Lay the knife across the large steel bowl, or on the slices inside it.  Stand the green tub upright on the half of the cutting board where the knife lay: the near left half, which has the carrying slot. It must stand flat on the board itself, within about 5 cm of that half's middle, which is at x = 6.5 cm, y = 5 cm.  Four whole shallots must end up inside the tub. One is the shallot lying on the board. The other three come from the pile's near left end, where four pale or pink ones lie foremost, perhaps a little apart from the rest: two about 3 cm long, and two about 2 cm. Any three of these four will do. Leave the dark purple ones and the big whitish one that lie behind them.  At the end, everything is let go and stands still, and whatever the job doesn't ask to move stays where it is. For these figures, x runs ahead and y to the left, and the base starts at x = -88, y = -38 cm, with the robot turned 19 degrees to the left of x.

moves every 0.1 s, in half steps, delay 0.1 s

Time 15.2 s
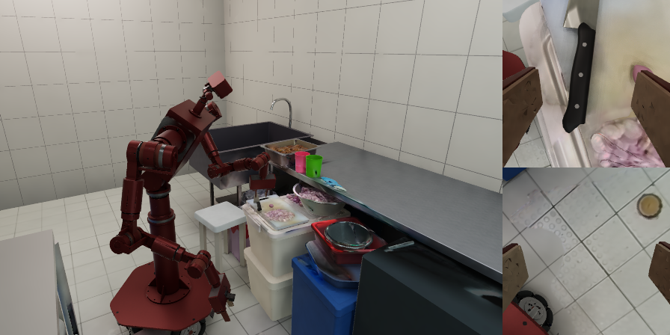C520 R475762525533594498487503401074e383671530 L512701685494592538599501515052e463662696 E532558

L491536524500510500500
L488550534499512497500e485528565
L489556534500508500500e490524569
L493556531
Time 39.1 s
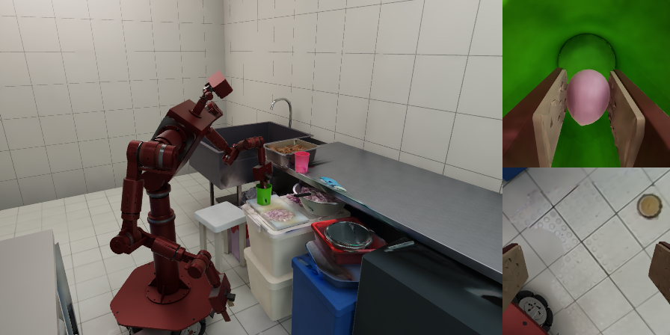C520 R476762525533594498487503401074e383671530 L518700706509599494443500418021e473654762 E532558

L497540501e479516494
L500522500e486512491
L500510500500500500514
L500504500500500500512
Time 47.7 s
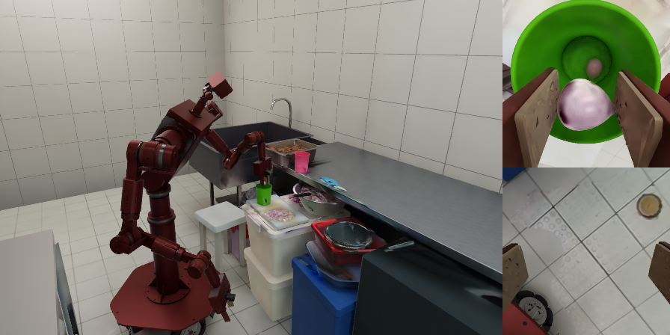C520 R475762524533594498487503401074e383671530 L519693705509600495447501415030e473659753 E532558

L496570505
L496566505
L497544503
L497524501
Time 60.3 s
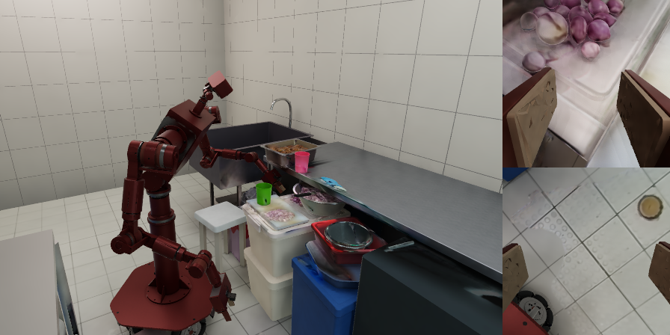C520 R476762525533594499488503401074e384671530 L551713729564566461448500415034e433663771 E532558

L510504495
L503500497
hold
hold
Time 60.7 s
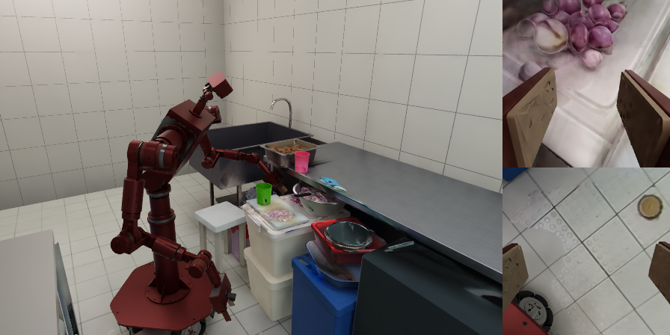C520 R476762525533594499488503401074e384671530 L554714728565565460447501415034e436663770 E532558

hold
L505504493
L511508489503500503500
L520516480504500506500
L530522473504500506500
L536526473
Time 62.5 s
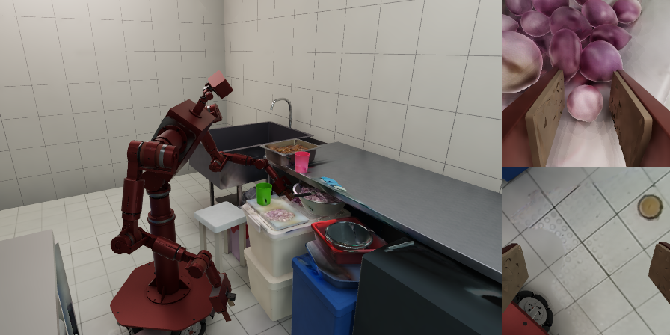C520 R476762525533594499488503401074e384671530 L565722719562569462447501415024e450666760 E532558

L500500500500500500495
L500500500500500500495
L500500500500500500495
L500500500500500500495
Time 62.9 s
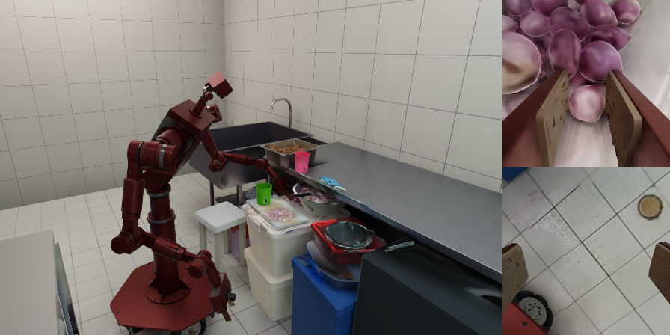C520 R476762525533594499488503401074e384671530 L565722719562569462447501415020e450666760 E532558

L501500498500500500495
L500500500500500500508
hold
hold
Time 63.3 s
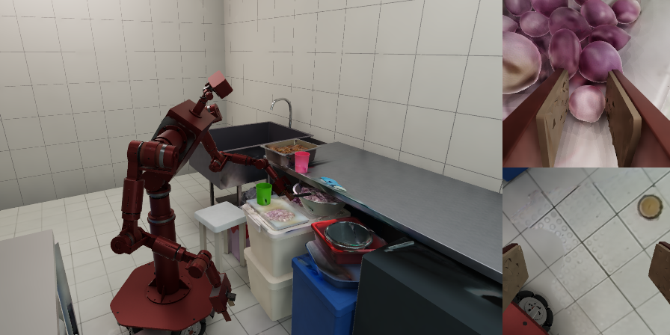C520 R476762525533594499488503401074e384671530 L565722719562569462447501415020e449666760 E532558

hold
L494494504
L486488508
L467482520499500497500
L452474531498500495500
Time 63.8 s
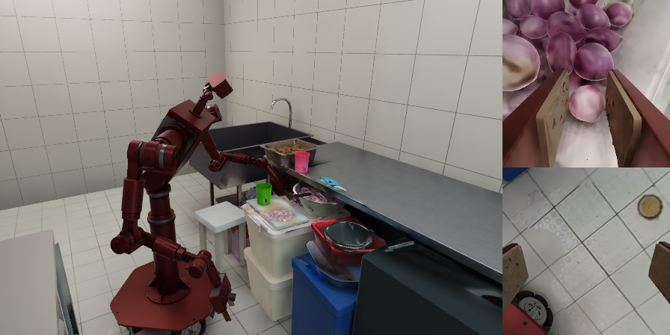C520 R476762525533594498488503401074e384671530 L563720719562569462447501415020e446666762 E532558

L431472543495500492500
L415468552493500491500
L410462542498500499500
L415454528504500506500
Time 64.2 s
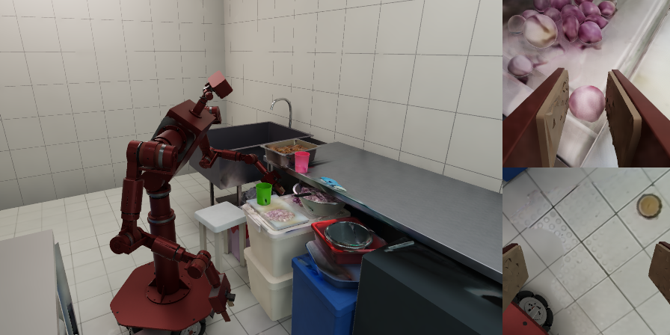C520 R476762525533594498487503401074e383671530 L548713727565564459447500416020e432662771 E532558

L430438504514500520500
L441424487522500534500
L453414472528500540500
L457416462530502545500
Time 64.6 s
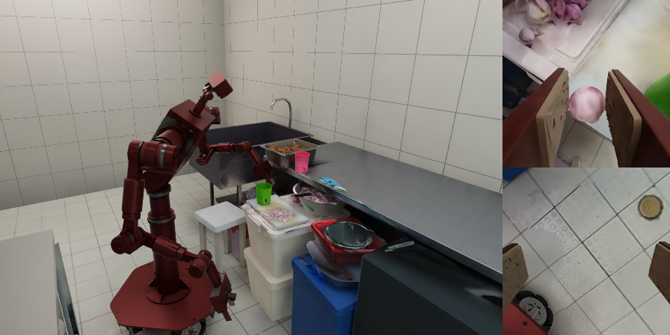C520 R476762525533594499488503401074e384671530 L532699728551580468448499415020e431659776 E532558

L458438448531502544500
L456458434529502541500
L464478426523502534500
L470498427519502529500
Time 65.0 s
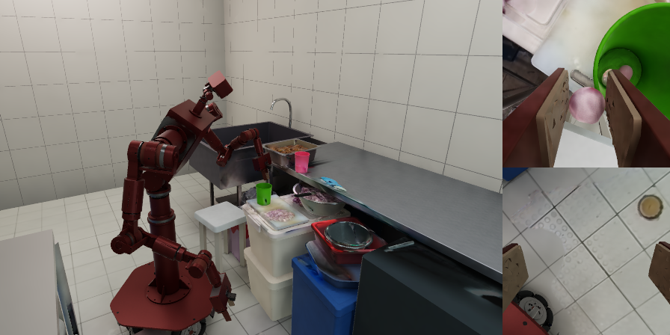C520 R476762525533594499488503401074e384671530 L523688716523597487448501415020e462658767 E532558

L478506445513502522500
L487504465508502512500e525508445
L494502483e507508469
L498502493
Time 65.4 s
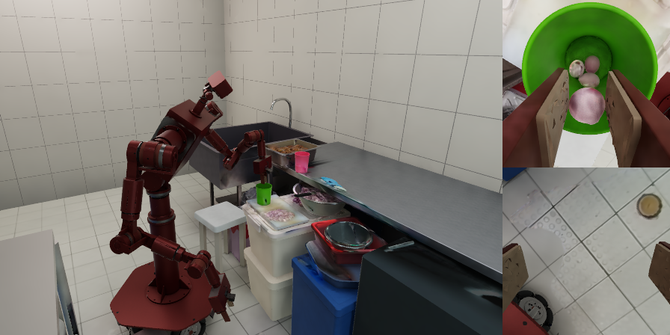C520 R475762524533594498487503401074e383671530 L518689705509600496446501416020e475658752 E532558

hold
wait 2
L499512502
L499524504
L498548506
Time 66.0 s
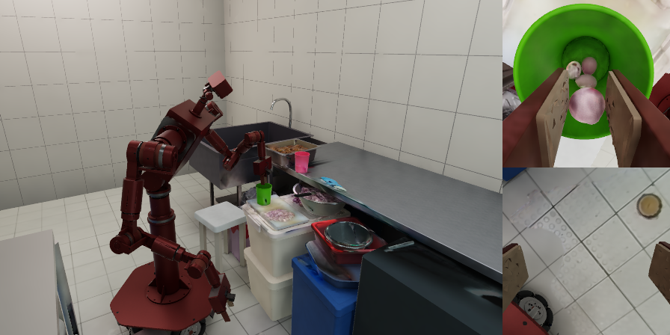C520 R475762524533594498487503401074e383671530 L519690705509600496447501415020e474659752 E532558

L500568506
L498570506
L498566506
L499544504
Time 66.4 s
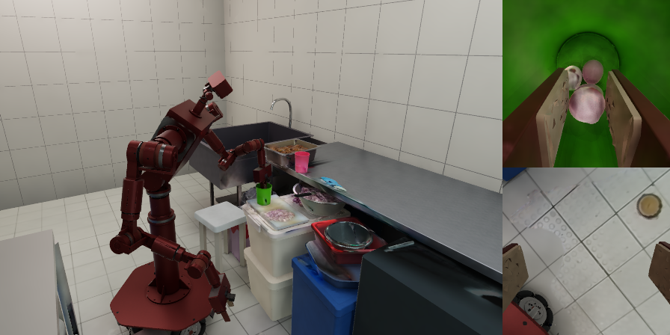C520 R475762525533594498487503401074e383671530 L519704706509600496447501415020e468661755 E532558

L497524501
L498510499500500500514
L499504502500500500512
hold
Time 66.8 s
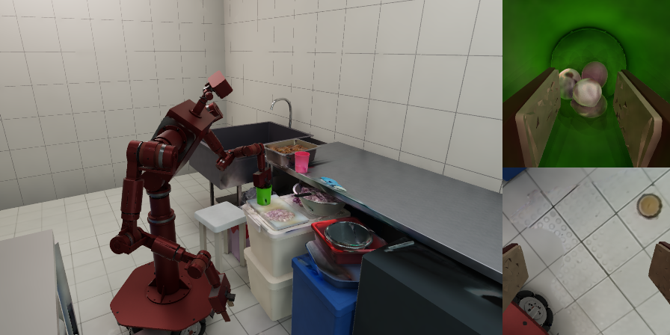C520 R475762525533594498487503401074e383671530 L518708706509600496447501415031e465662756 E532558

Le494506493
Le495506492
hold
hold
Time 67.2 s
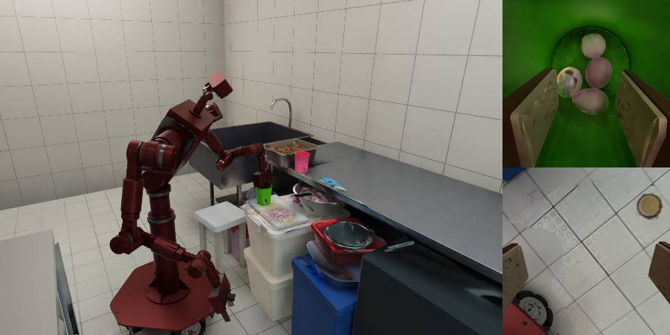C520 R475762525533594498487503401074e383671530 L518709706509600496447501415032e464663755 E532558

hold
hold
hold
L500490500
L500480500
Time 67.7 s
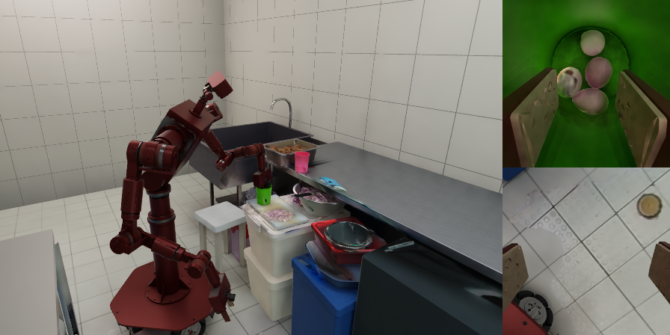C520 R475762525533594498487503401074e383671530 L518708707509600496447501415032e465662755 E532558

L501460498
L501442498
L503422499
L502410501
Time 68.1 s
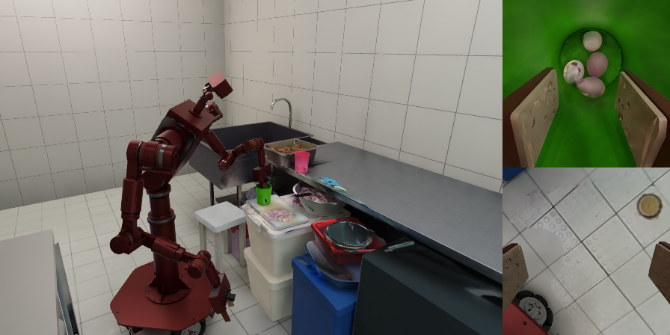C520 R475762525533594498487503401074e383671530 L518699707508600497447502415032e469661753 E532558

L503418499
L503432499
L501454498e524492477
L501472498e514496484
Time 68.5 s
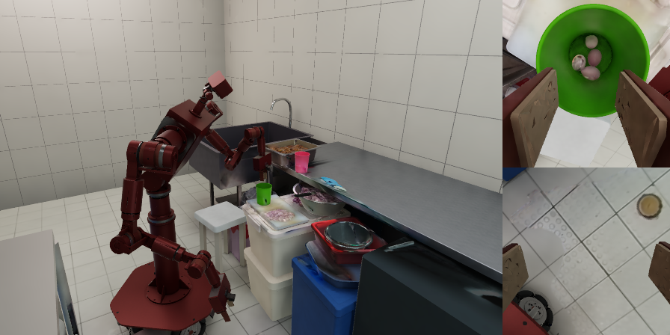C520 R475762525533594498487503401074e383671530 L518683707508600496447502415032e477658750 E532558

L500486500
hold
hold
hold
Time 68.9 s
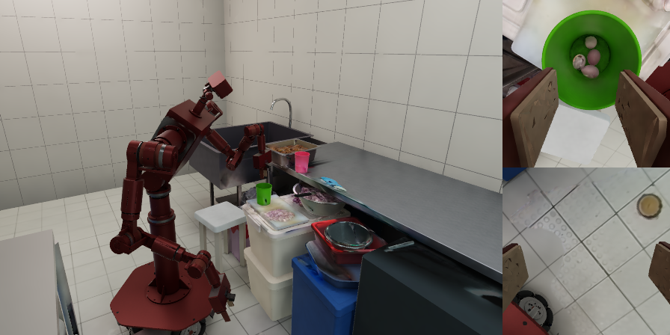C520 R475762525533594498487503401074e383671530 L518680707509600496447502416032e479657748 E532558

hold
hold
hold
hold
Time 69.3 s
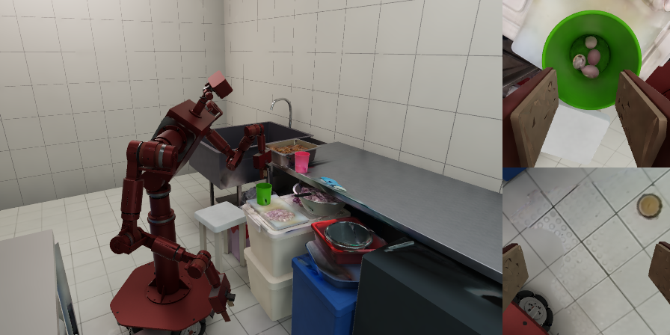C520 R475762525533594498487503401074e383671530 L518680707509600496447501415032e479657748 E532558

hold
hold
hold
hold
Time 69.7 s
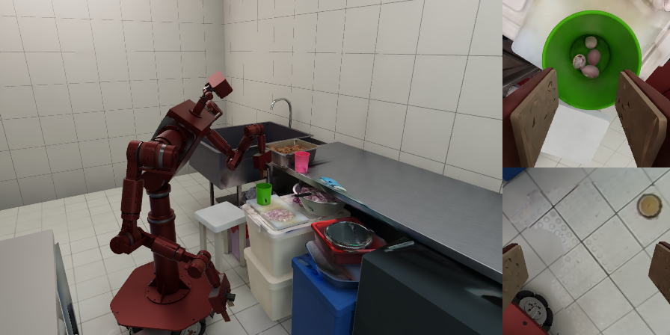C520 R475762525533594498487503401074e383671530 L518680707509600496447502415032e479657748 E532558

hold
hold
hold
hold
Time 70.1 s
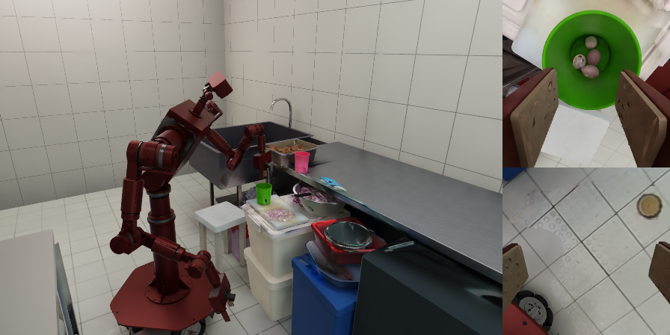C520 R475762525533594498487503401074e383671530 L518680707509600496447502415032e479657748 E532558

done
